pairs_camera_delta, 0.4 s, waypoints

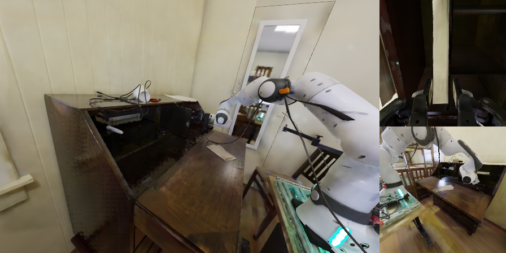R 11 -109 1057, -92 -27 30, -16 93 33, 33. Camera 385, 17 -93 -32

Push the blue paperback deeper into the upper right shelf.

position x=+6 y=-9 z=+5 rotation rx=-1.0 ry=+5.3 rz=+2.2 grip=-31
